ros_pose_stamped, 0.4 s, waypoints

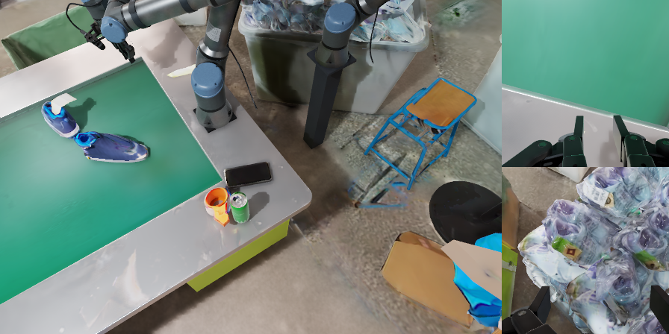R 372 -362 420, 49 2 -87, 1 -100 -1, 88. L 298 503 181, 2 -8 -100, 95 31 0, 28. Camera -845 591 1106, 43 -22 -87, -52 -85 -4
right_pose: {position: {x: 0.3722, y: -0.3617, z: 0.4202}, orientation: {x: -0.967, y: -0.004, z: -0.253, w: 0.008}}
right_gripper: {position: 0.0876}
left_pose: {position: {x: 0.2979, y: 0.5026, z: 0.1813}, orientation: {x: 0.588, y: 0.808, z: -0.025, w: 0.033}}
left_gripper: {position: 0.0285}

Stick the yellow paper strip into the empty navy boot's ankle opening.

left_pose: {position: {x: 0.2883, y: 0.3833, z: 0.1274}, orientation: {x: 0.707, y: 0.695, z: 0.092, w: -0.092}}
left_gripper: {position: 0.0280}
